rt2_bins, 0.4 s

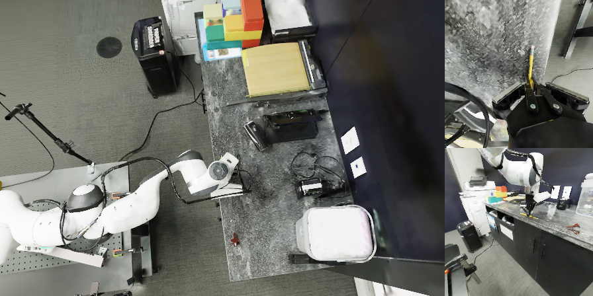R 803 181 20, 9 17 -98, -99 -4 -10, 6. Camera 768 -132 1427, 3 30 -95, 100 -10 0

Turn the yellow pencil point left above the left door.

0 128 128 128 128 128 128 255
